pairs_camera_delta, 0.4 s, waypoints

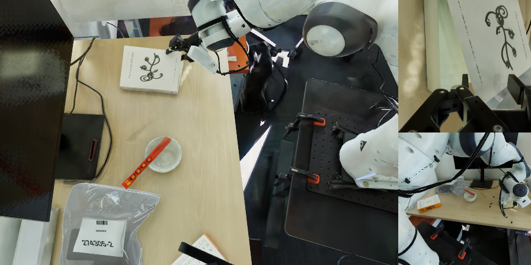R -101 -305 1052, -74 16 65, -66 -33 -68, 55. Camera 950, 0 -38 -93

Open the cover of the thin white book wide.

position x=-12 y=+19 z=-44 rotation rx=+12.6 ry=+0.1 rz=-25.3 grip=+1
